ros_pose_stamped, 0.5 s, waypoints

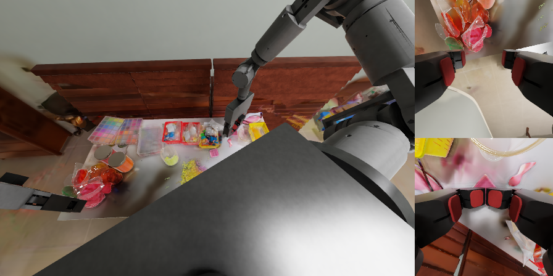R 474 -442 -6, 0 1 -100, -23 97 0, 1. L 448 370 216, 0 1 -100, -71 -70 -1, 106. Base. Head -32 58. Camera 131 -31 735, 45 -28 -85, -53 -85 0
right_pose: {position: {x: 0.4741, y: -0.4416, z: -0.0061}, orientation: {x: -0.116, y: 0.993, z: 0.003, w: 0.001}}
right_gripper: {position: 0.0012}
left_pose: {position: {x: 0.4476, y: 0.3704, z: 0.2164}, orientation: {x: -0.923, y: 0.385, z: 0.005, w: 0.005}}
left_gripper: {position: 0.1060}
base: {forward: 0.0000, left: 0.0000, turn_left: 0.000}
head: {pan: -0.556, tilt: 1.009}

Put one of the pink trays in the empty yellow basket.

right_pose: {position: {x: 0.4891, y: -0.4471, z: -0.0063}, orientation: {x: 0.098, y: 0.995, z: 0.002, w: 0.002}}
right_gripper: {position: 0.0000}
left_pose: {position: {x: 0.4477, y: 0.3704, z: 0.2163}, orientation: {x: -0.923, y: 0.385, z: 0.005, w: 0.005}}
head: {pan: -0.555, tilt: 1.008}
